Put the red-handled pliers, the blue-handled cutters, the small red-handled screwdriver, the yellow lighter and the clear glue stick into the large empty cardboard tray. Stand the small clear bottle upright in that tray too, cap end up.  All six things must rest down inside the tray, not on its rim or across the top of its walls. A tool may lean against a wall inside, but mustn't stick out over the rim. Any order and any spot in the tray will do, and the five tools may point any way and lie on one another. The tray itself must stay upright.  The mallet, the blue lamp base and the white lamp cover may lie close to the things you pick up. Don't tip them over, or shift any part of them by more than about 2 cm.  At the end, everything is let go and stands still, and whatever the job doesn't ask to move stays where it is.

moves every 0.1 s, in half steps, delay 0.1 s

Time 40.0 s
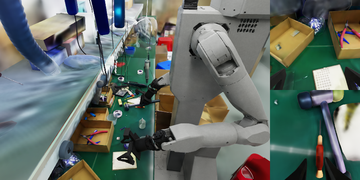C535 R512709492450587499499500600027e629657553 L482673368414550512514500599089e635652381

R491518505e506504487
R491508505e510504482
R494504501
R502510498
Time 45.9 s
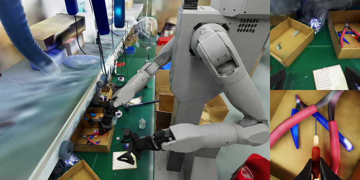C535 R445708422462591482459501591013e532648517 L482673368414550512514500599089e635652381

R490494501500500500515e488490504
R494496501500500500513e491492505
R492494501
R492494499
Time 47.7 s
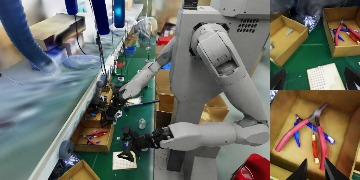C535 R449691426443580482471500596026e538652527 L482675375416552516519499598089e635652381

R545492558494506517500 L489504568497516496493e483510496
R551504562496502515500 L489506568499514496500
R548510572497504510500e583528559 L490506576502516498500
R544506571497504510500e593530547 L490506570500516498500
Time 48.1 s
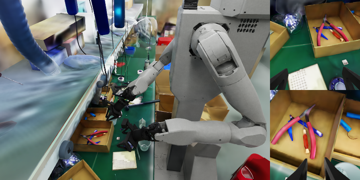C535 R456687436433572482474500597026e548655538 L480677389420555525529498596082e632653380

R552508565495504509500e597528543 L491508568499518496500
R561512558497504505500 L492508570499518496493
R556514565500506502500 L489508568500518498493
R544502567501508506500e587514530 L491510568500518498500
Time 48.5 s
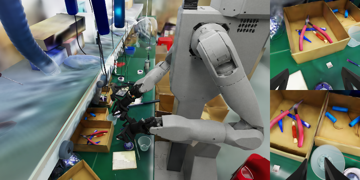C535 R463687446428567482477502597026e562659546 L479678402424556533539498592080e628654378

R538494569501510506500e597520517 L491514568499518496500
R548498568500512502500e606520507 L491514568497518496500
R566510555501508496500e604514510 L489512568500518498500
R565512560501510496500 L489512568500518498493
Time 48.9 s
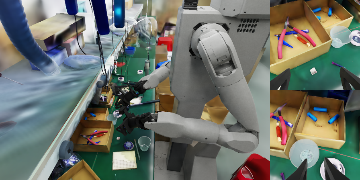C535 R467683460423563488485500599026e576661551 L478681416431558542550496587075e623656375

R552504565502512498500 L489512566500518498493e455510478
R544496567504510497500e587502504 L491512568500518498500e453510478
R538494569502510500500e596504493 L491512564500518498500
R548498566502510498500e602502492 L489514564499518496500
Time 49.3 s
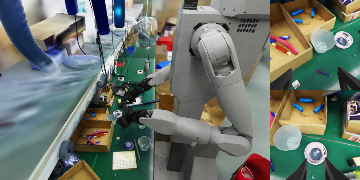C535 R476683475423563496493499600026e593661555 L477684433438559552562495579068e614659372

R564508554499506494500e599496500 L489512568499520496500
R559506558499504494500 L487510568498518498494
R546502566501504496500 L485512567496518499494
R538498567504504497500e571480516 L487514566497516496500
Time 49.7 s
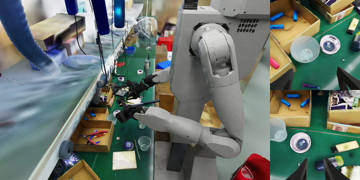C535 R485683486424565499498499600026e609660555 L476686447447561559571493570064e604661372

R536496570e578480509 L487512566497516496500
R547502562 L485512567495516497500
R555510549497500494500 L487512566495516497500
R545504564e563462534 L485512567495516497493
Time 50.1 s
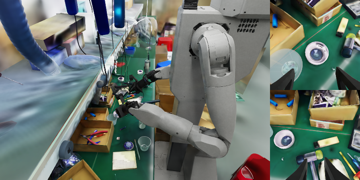C535 R491681499424565501500499600026e620656560 L475690461457564564579492561062e593664374

R535494574e563460532 L483514567496516499493
R539500565 L483514567496516499500
R546506554497496494500 L485512569495514497500
R543502565 L484512571494514497500
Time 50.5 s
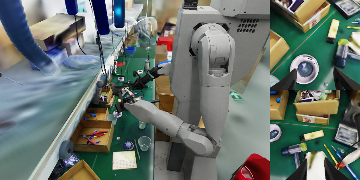C535 R497680512424565501501500600026e630648567 L473693474466567566585492552055e582666378

R536496570e550446539 L486512571494514497500
R538502553e546456526 L484510571494514497493
R538506541 L481512569494514497493
R533504534 L483512569494514499500
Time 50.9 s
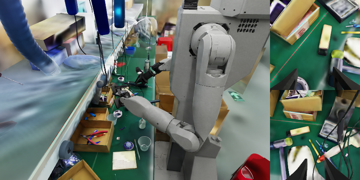C535 R502679525424565501501500600026e638639576 L472697487475571565589492544050e570667384

R519502524 L484510571494514499500
R509502509 L486512573494514497500
R507504493 L485510567494514497500
R505502493 L486502544496508501500
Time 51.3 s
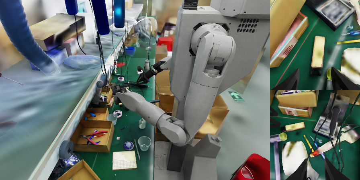C535 R505679529425566501500499600026e641634579 L470700501483575564593491535048e559666392

R504500497 L487502534496506501494
L494508531496506499494
L496514531496508499500
L494502529498506500500
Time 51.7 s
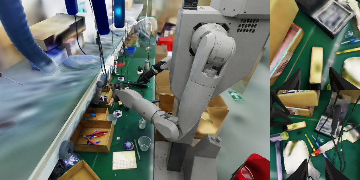C535 R505679529425566501500499600026e641634579 L469702508487577562595492530042e552665397

L493500525
L495502521498504500500e493500525
L499504518
L501502520500504498500
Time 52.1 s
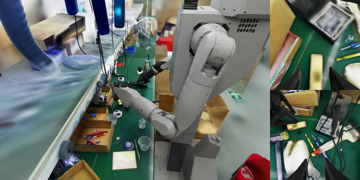C535 R505679529425566501500499600026e641634579 L468703512489578561596492528042e549665400

L499502518
L494502513498504500500
L499500510
L503498508
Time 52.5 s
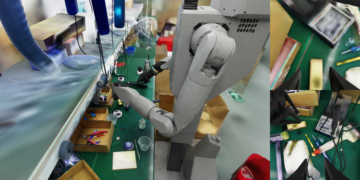C535 R505679529425566500500499600026e641634579 L467703514490579561596492526042e548664403

hold
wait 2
L503526504
L505550507
L505552507
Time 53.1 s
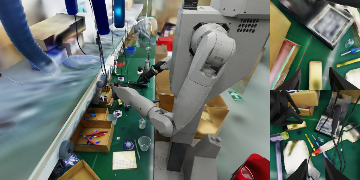C535 R505679529425566500500499600026e641634579 L467705515490578561597492525042e548664404

L509540505
L507522505
L501512504
L500510502
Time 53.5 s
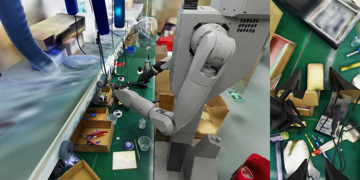C535 R505679529425566500500499600026e641634579 L468711516491579561596492525042e549665406

L500510500e514504510
L502508500500498500468e514504510
L506504503502498500468
L506504501502500500480
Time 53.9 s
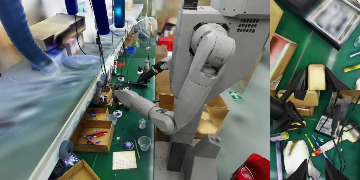C535 R505679529425566500500499600026e641634579 L467712516490579561596493526027e550665407

L504504499500500500487
L504504497500500498487
L502504498500500498487
L503464494
L505426489
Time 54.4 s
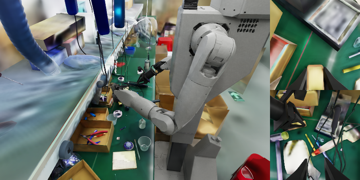C535 R505679529425566500500499600026e641634579 L468712516490579561596492526024e550665407

L503416490
L495432493
L493462495
L495486497
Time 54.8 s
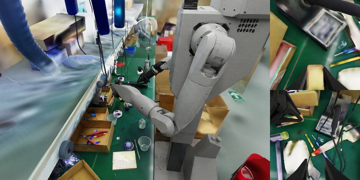C535 R505679529425566500500499600026e641634579 L470699516491578562596492525024e549665404

L495498497
L495498497
L495496497
L496498499e505502505
L498498498e505502505
L496496501
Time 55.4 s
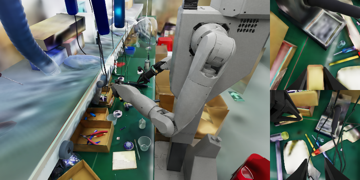C535 R505679529425566500500499600026e641634579 L469699515491578561596492525024e549665404

hold
hold
hold
hold
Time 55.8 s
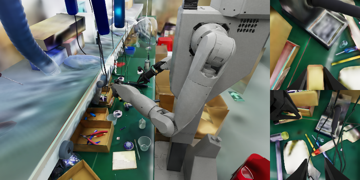C535 R505679529425566500500499600026e641634579 L468698515490578561596492525024e549665404

hold
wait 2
L490490473502494502490
L480480446505488505490
L476478431505486505490
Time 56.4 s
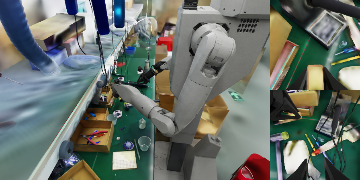C535 R505679529425566500500499600026e641634579 L468697513489577562596492527024e550665403

L475488423501486504490
L476488427501486504490
L478484430503486504490e533506475
L478486428503486504490e535506479
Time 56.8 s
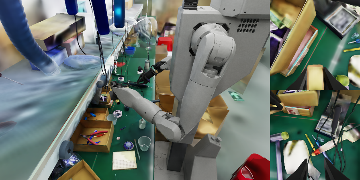C535 R505679529425566500500499600026e641634579 L462693499480576562593495536024e555666396

L482490428500486502490
L483492434500488502490
L480492430501488504490
L475492425499486504490
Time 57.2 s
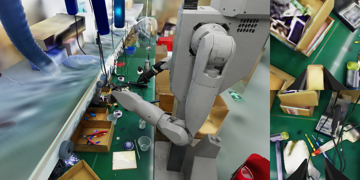C535 R505679529425566500500499600026e641634579 L459691488474575561590495544024e560667393

L478494426498486502490
L478496428498486500490e525502488
L476496429498486502490e523502493
L478498430498486502490
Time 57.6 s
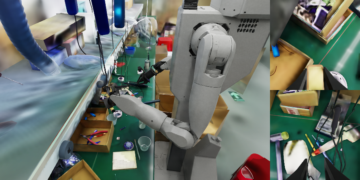C535 R505679529425566500500499600026e641634579 L453689471466575557584498553024e564667388

L479498436500486500490
L475500435500486500490
L470500428498486500490
L467502426496486501490
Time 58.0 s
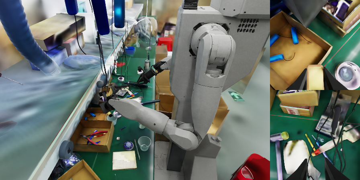C535 R505679529425566500500499600026e641634579 L449689461461574554580498560024e567667387

L466506430496488501490e500500500
L467506434498488500490e501502506
L465510436498486498490
L466510442500486498490
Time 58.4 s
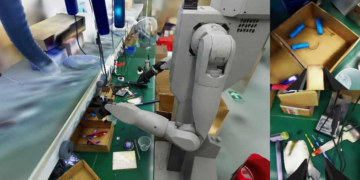C535 R505679529425566500500499600026e641634579 L441688444455575548573500568024e567667385

L464508442500488498490
L457506437498486498490
L450504434498486500490
L451504438498486500490e475498512
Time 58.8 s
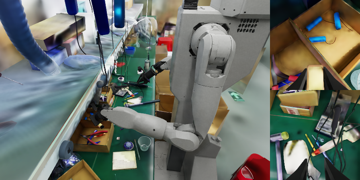C535 R505679529425566500500499600026e641634579 L435691434452576544567499574024e565666385

L453508436498486498490e476498514
L453508440498486498490
L456506448500488500490
L455518452498490500490
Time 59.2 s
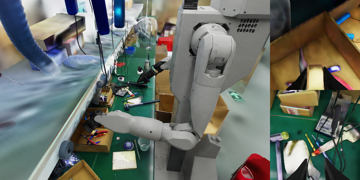C535 R505679529425566500500499600026e641634579 L426693421449578537559500581024e560666386

L453530454498490498490
L457534464500490498490e467496525
L471516478500494500490e480500527
L482518499
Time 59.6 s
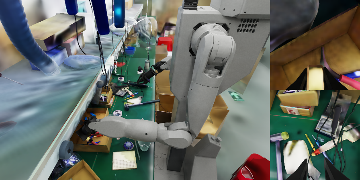C535 R505679529425566500500499600026e641634579 L419699412448579533554500584024e555665388

L488526512
L487528510
L491524505
L490516503e491500523
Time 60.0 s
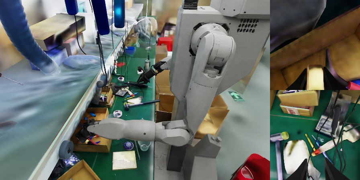C535 R505679529425566500500499600026e641634579 L417704412448579533554500584024e554665392

L490508501e493500525
L493506507
L493508505
L494510501
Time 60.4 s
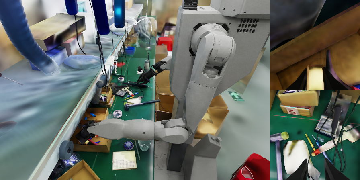C535 R505679529425566500500499600026e641634579 L416707413448579533554500584024e553665395

L496514501
L496506501500498500514
L498504500500498500514e498500512
L498502500500498500511
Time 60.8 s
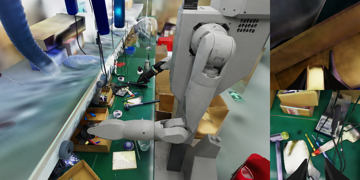C535 R505679529425566500500499600026e641634579 L416709413448579533554500584030e553665396

hold
hold
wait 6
L517456508500504502500
L536414515501508504500
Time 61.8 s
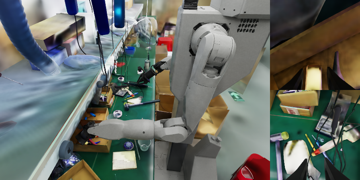C535 R505679529425566500500499600026e641634579 L416709414448579533553500585036e554666397

L557406518501508506500
L568428511499506506500
L582468511498506500505
L588494510498506498505e578512507
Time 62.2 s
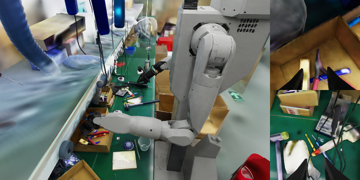C535 R505679529425566500500499600026e641634579 L425691417446576536556501583036e562667393

L582504509e575512520
L579502515
L582498523504504499500
L579498517
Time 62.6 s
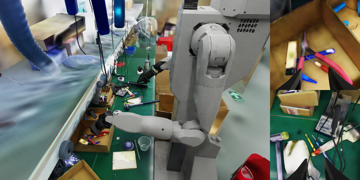C535 R505679529425566500500499600026e641634579 L438691417447577535558502582040e574669394

L581502513500504498506e575502520
L583502515500504498506e579500529
L579498515
L581498517502504500500
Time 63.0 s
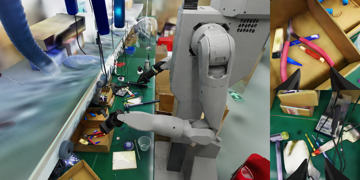C535 R505679529425566500500499600026e641634579 L454691420448577537560502580045e589669397

L583500513502506500500
L580500511e577488528
L580500511500504498508e577486534
L579498515500502498508
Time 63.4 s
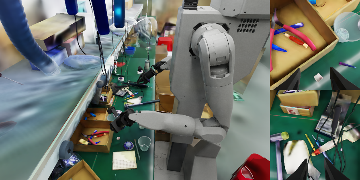C535 R505679529425566500500499600026e641634579 L469690421449577538562502579046e603667399

L580496521502506498505
L581498513502506498507
L583498513502506498507e581472513
L581498513e579470515
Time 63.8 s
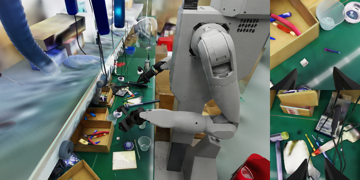C535 R505679529425566500500499600026e641634579 L483690424451577540564501577056e617663402

L579504519502506498507
L578508521500508498506
L576510522498508498500
L575512528500508498506
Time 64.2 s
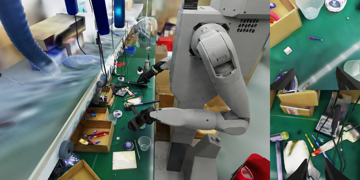C535 R505679529425566500500499600026e641634579 L497690427453578542567500574063e630658403

L573516530500508498506
L567518529500508498500
L545512520
L534510515500504498505e527480480
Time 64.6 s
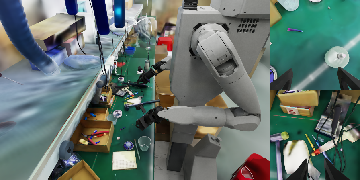C535 R505679529425566500500499600026e641634579 L510694432456578544571500570068e641651403

L531508516500504500505e523482477
L533508520500506500500
L530510512498504498500
L524506511
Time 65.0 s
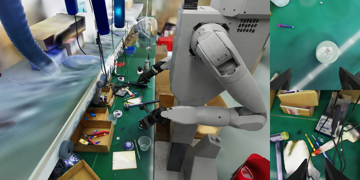C535 R505679529425566500500499600026e641634579 L515696434457579545572500569072e646648401

L518504512500504500500
L515504508e509492479
L516504510e509492477
L519504509500504498500
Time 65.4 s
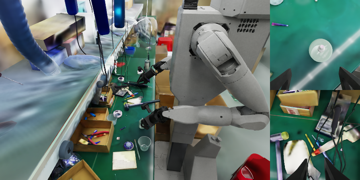C535 R505679529425566500500499600026e641634579 L517697436458579545573500568072e648646401

L517504506
L511502507
L507500505
L502498502
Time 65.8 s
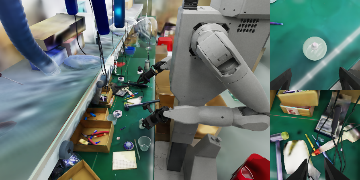C535 R505679529425566500500499600026e641634579 L519698437459579546574500567072e649645399

L503498504
L503498504
L503498504
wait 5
L488518512
L475536526
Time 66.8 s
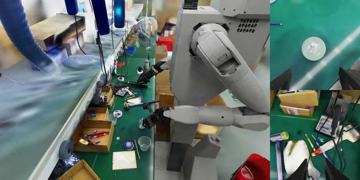C535 R505679529425566500500499600026e641634579 L520698438459579546574500567072e649645398

L464548533
L458548534e455534508
L467536527e464526499
L476526519
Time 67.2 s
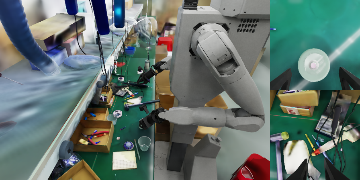C535 R505679529425566500500499600026e641634579 L514706444459579546574500567072e643650401

L485516506
L491512505
L492506503500500500463
L494502501500500500463
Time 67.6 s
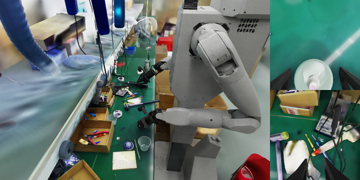C535 R505679529425566500500499600026e641634579 L512709446459579546574500567066e640652401

L496502501500500500476
L498502500500500500491
L498502502500500500491
L498502502500500500491
L502462498
L505424493
